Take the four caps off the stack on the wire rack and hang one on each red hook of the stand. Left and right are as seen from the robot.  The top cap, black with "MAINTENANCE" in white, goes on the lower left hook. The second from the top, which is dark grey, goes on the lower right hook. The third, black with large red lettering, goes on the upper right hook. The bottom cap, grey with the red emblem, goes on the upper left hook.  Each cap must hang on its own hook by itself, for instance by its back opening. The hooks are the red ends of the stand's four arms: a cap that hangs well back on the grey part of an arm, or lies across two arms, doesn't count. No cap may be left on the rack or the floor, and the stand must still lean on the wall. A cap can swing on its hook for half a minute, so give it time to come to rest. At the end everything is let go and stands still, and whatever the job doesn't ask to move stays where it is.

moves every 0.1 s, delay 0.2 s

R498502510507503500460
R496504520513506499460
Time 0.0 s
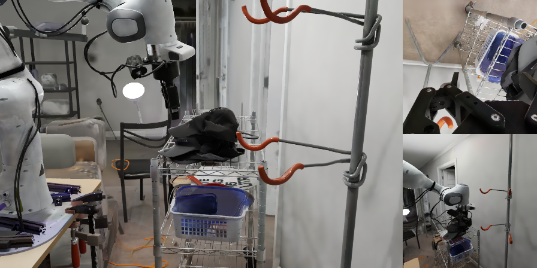C513 R481553532510597522474481595087e358456524

R493506529519508498460
R492508532522509498462
R490508533523509497471
R489506533523510496480
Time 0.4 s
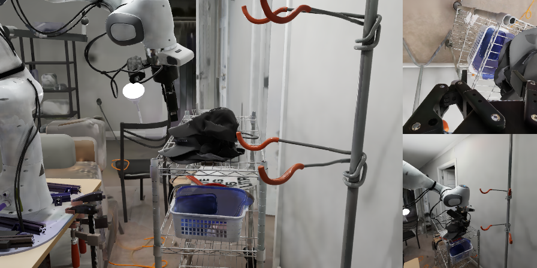C513 R480554537511594533480470593061e358456523

R489505533523510495488
R488504534523510495500
R487505534523510495500
R487505534523510495500
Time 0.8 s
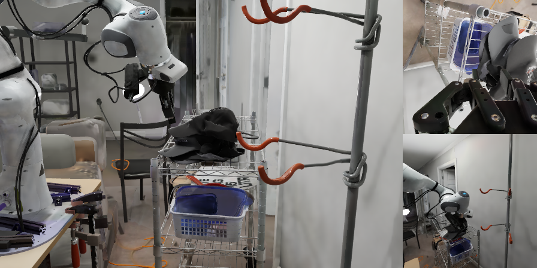C513 R479556547516584552488449585036e357457521

R487507534523511495500
R487508534523511495500
R487509534523511496500
R487511534522511496500
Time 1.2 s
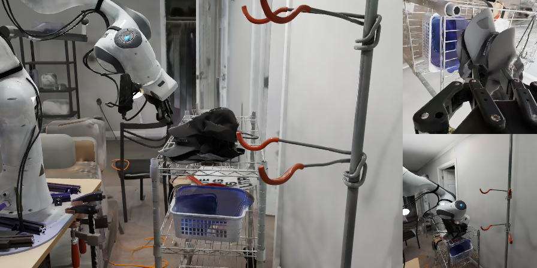C513 R476559558524569568495431572036e356457518

R487512534522511496500
R488515533522511496500
R489519533521511497500
R490521534521510497500
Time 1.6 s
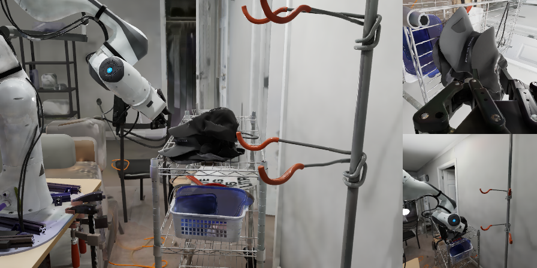C513 R473562569534550580500415553036e358457516

R491520534521509497500
R494519529518508497500
R496517523515507498500
R499511514510505498500
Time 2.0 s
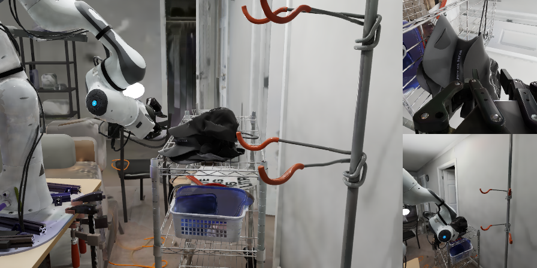C513 R469567580543531585503406533036e365457517

R500508511509505498500
R501505510508505498500
R500504510508505497500
R498505509507504498500
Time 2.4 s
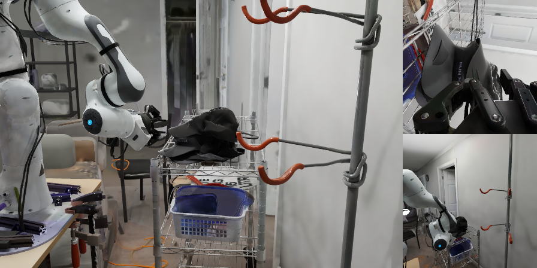C513 R468571586547522586504403523036e374456522

R498505508506503498500
R498505507506503498500
R499504507506504498500
R499504506506504498500
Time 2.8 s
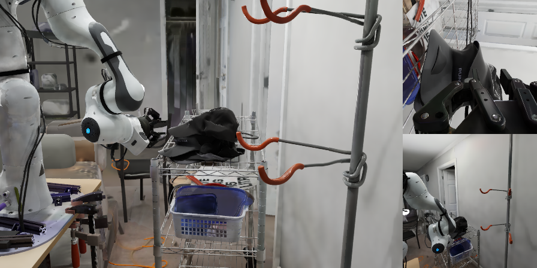C513 R468573589549516586504401517036e380457525

R498503504504503498500
R499501501502502498500
R499499500501502498500
R500497499501502498500
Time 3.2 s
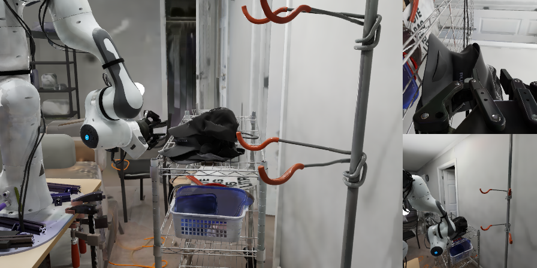C513 R468574591551513585504401512036e384457528

R500496499502502498500
R499497500
R498499500
hold
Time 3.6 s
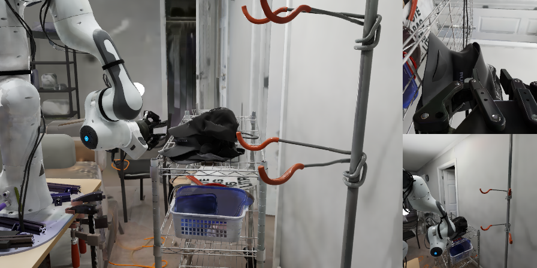C513 R468574591552511585503401511036e384457529

hold
hold
hold
hold
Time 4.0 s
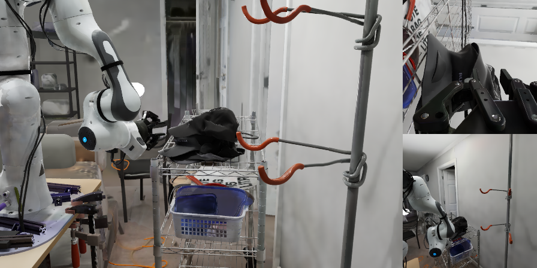C513 R467574591552510585503401511036e385457529

R506503507
R510506514500499500500
R513508518499498500500
R513510519499497500500
R513510518499497500500
R511510516
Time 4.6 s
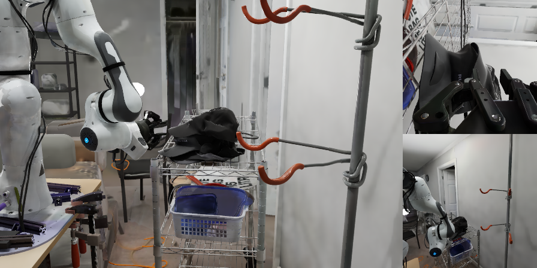C513 R469574593553510585502401510036e387458531

R510509514
R509508513
R508507512
R508506512
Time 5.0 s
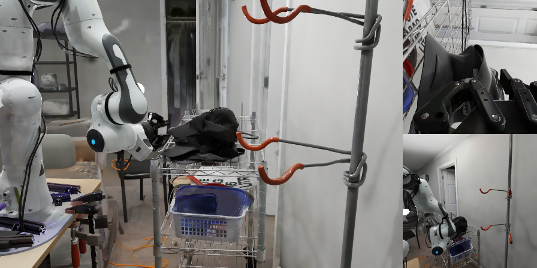C513 R471576597551510585502401510036e391459535

R508505511
R506504509
R505503507
R503502506
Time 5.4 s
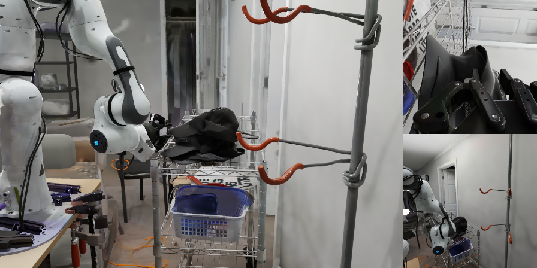C513 R473578599551510585502401510036e393460537

R503501505
R502501505
R502500505
R502501504
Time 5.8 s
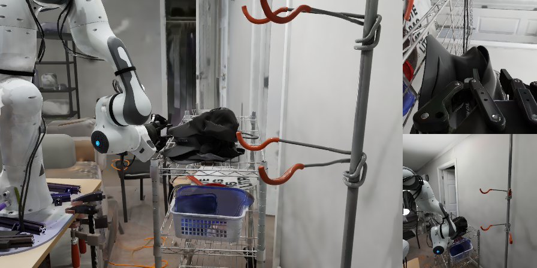C513 R473578600551510585502401510036e394461538

R502501502
R502501500
R501501498
R501501498
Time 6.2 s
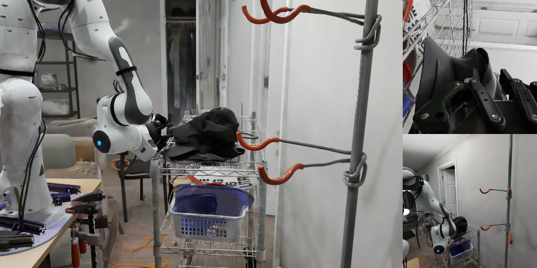C513 R473578601550510586501401510036e394461539

R501500498
hold
hold
hold
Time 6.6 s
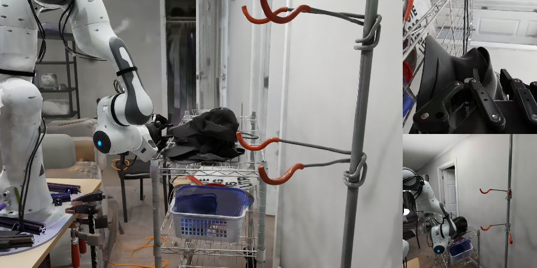C513 R474578601551510586501401511036e394461539

hold
R499500500500500501464
R499499500499500501464
R499499500499500501467
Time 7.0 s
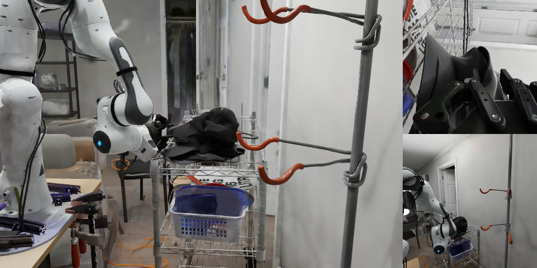C513 R474578601551510586502401511034e394461539

R499499500500500501476
R500498500500500501485
R499499499500501501489
R502485500500501501489
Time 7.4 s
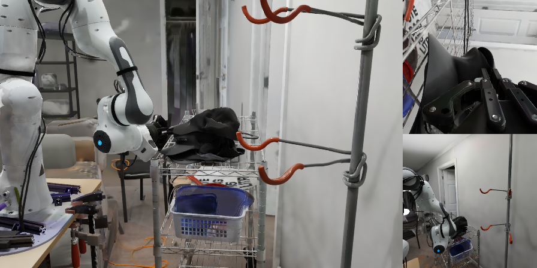C513 R474578601551510586502401511011e394461538

R504470501500501501489
R507456502
R508446503
R511439505
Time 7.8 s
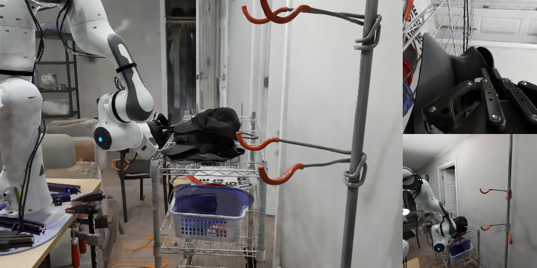C513 R475576601551512585504401511010e391460536

R512437507500498499491
R513436509500497499492
R513436510500497499493
R508432509500497499494
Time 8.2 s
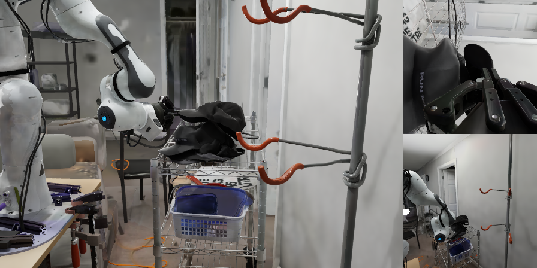C513 R481559602553511584504401511006e378456527

R503428508500497499495
R498446506500497499500
R495465505500497499496
R493485504500496499496
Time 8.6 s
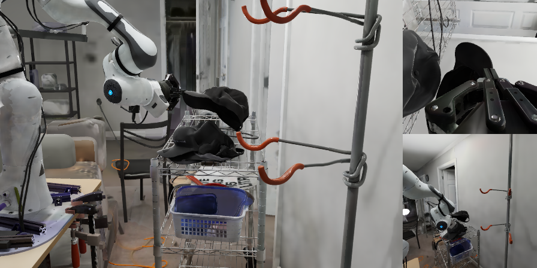C513 R485541603553512584504401511004e367456520

R494499506500496499496
R494504507499496499496
R494504506499496499496
R495503506500496499496
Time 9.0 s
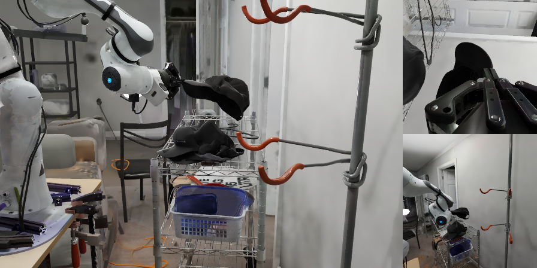C513 R485533603554511584504401510004e362457517

R498502504
R500501503
hold
hold
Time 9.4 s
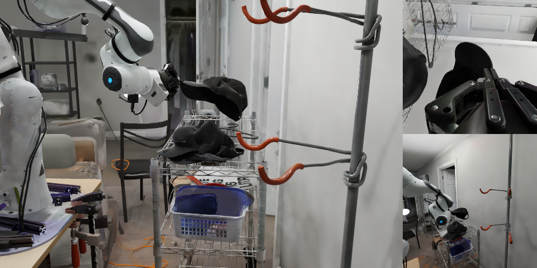C513 R484534604551512585503401512004e362457517

hold
R501498500
R501498500
hold
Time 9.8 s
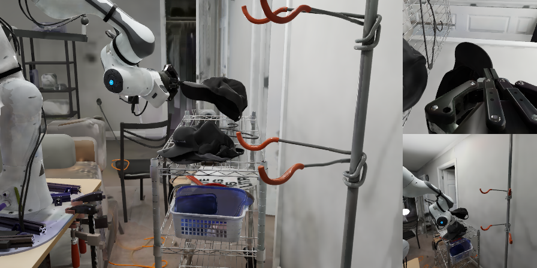C513 R484535604551511586503401511004e363457517

hold
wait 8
R497506486497499494496
R495513473496497488496
R494513470496497487496
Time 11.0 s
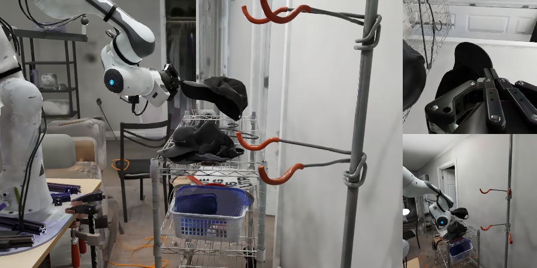C513 R484534604550510586502401511004e363457517

R492518463496497485496
R490520460495497482496
R491517467496497484496
R492519465496498484496
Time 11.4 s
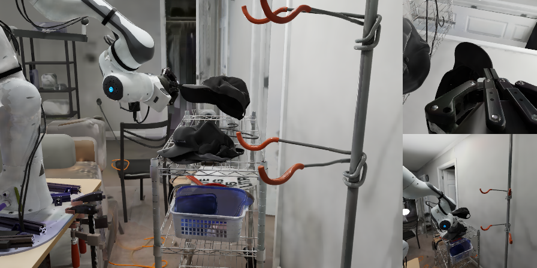C513 R483538596549508587489402515004e364457516

R492521464495498483496
R493520467496498484496
R494522464496498483496
R494524462495499482496
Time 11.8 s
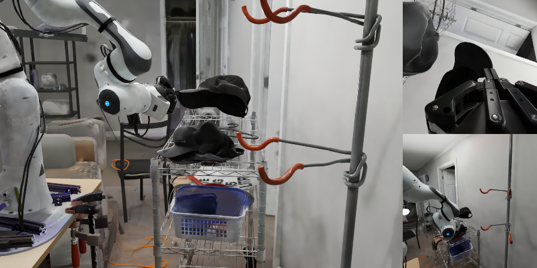C513 R481542586547505588473406519004e366457516

R495523464495499484496
R496525462495500483496
R496526461495500482496
R498525463495500483496
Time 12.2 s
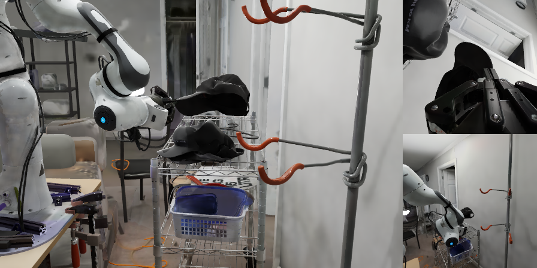C513 R480548575546501589458412522004e371457517

R499527461494500483496
R501528460494500483496
R502527462494500483496
R502529460494500483496
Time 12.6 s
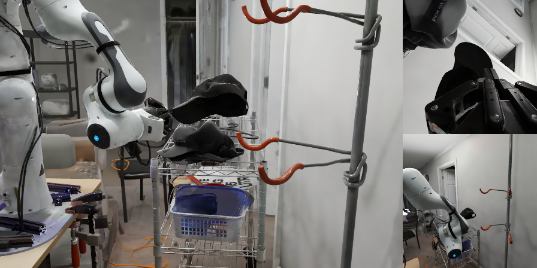C513 R478554564545497589444421526004e381457519

R502531459494500483496
R502530461494500483496
R502532460494499483496
R501534459493498483496
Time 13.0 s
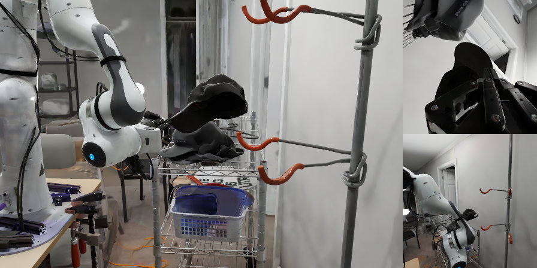C513 R477561553545494589433432530004e395461522

R501533459494497483496
R502535459494496483496
R502536459494496483496
R502537461494495483496
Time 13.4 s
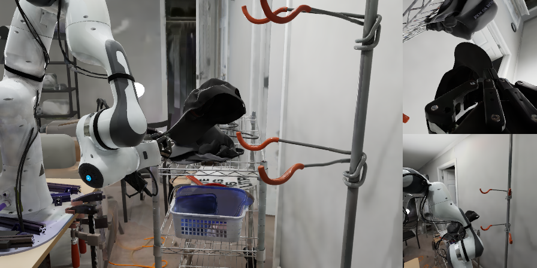C513 R477569541543493590423446533004e411469521

R502539462494493484496
R503540464495491485496
R504538467495490486496
R504530475497491489496
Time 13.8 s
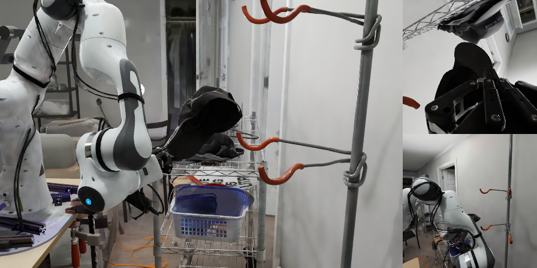C513 R476578530539494592415460533004e424480517

R504526480498492490496
R503522484498493491496
R503518485499493492496
R502515487499494493496
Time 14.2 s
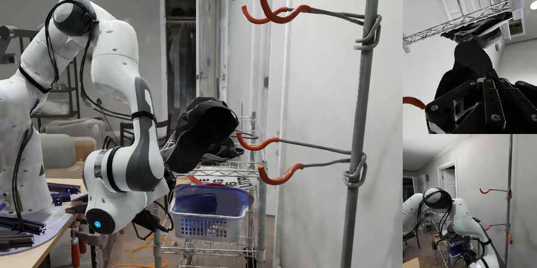C513 R477587521531496595409469528004e432490512

R502513488500495493496
R502511491500496494496
R502509492501497494496e502512483
R502508493501497494496e500510482
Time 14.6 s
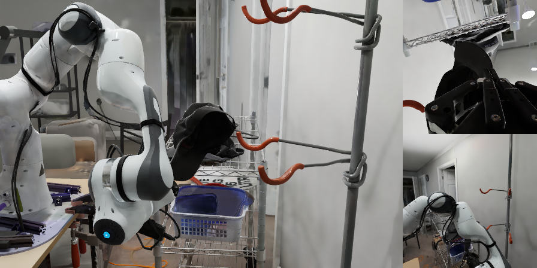C513 R477592518525498597406474523004e435496509

R502507493501498494496
R502508493500498495496
R502507495500499496496
R502505498501500496496
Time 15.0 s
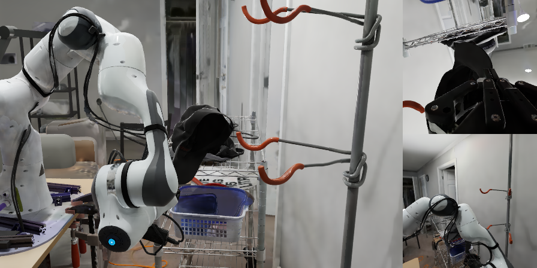C513 R477593515522497598405476520004e436498506

R502504501501500497496
R502503501501500497496
R502502501501500497496
R502502501501500497496
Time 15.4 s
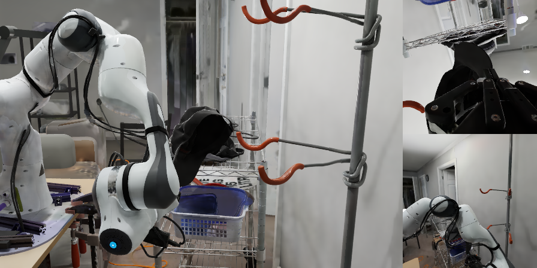C513 R477594514521498598405477520004e436500505

R501502501501501497496
R500502500
hold
hold
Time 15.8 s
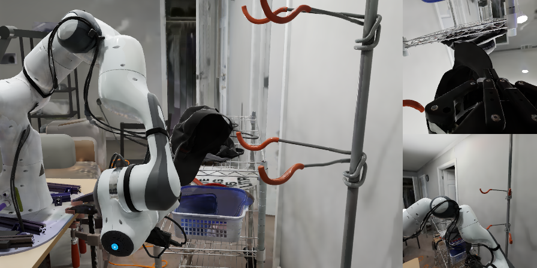C513 R478595515521496598404479519004e436500504

hold
hold
hold
R514501494498498499496
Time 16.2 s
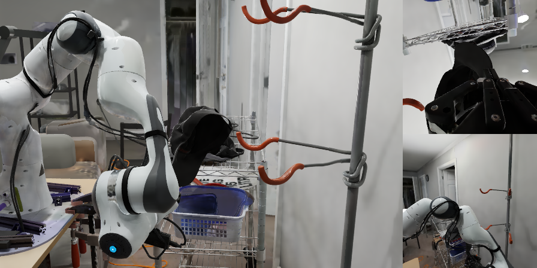C513 R478595514521496598404480520004e436500504

R527502487496497497496
R528502486496497497496
R535504482495497497496
R540505479495497497496
R535506481497498498496e502516484
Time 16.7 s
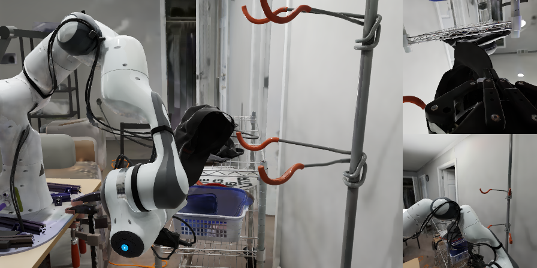C513 R482594512518498598403485517004e436502503

R538510481497498498496e503522481
R539514481498499499496
R529513484
R523521489500499501496
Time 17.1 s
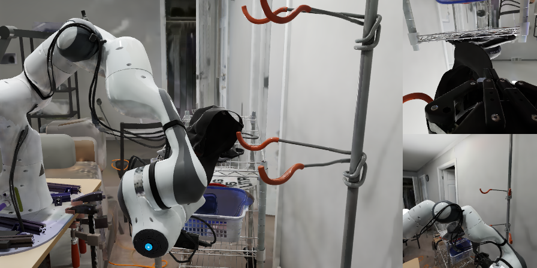C513 R492595507514503599401491515004e437505500

R517526493
R514525496
R510525498501501502496
R509522499501502502496
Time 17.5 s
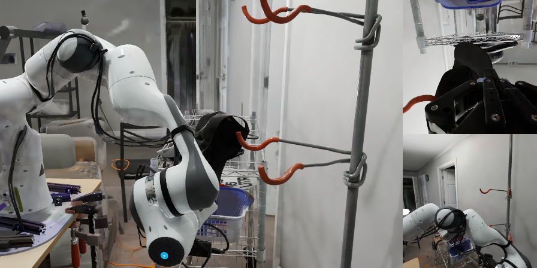C513 R497600504512504599401494512004e438511496

R508519500501503502496
R507514500501503501496e500510493
R507512500501503501496e499509492
R506511500502503501496
